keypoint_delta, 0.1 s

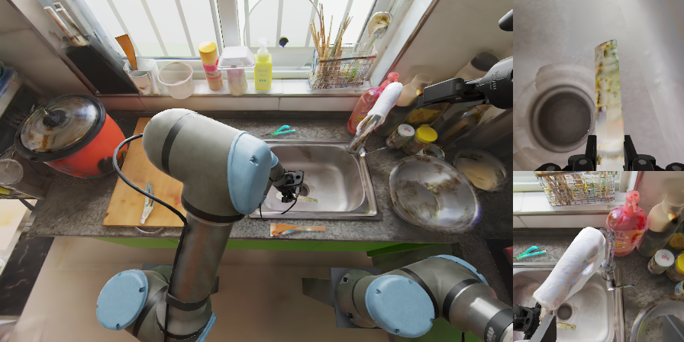R 374 332 318, 0 85 52, 100 1 -2, 88. L 152 907 324, 45 89 -11, -23 -1 -97, 24. Camera 941, -1 90 44, 100 2 0

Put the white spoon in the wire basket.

L496484501505500523494499477
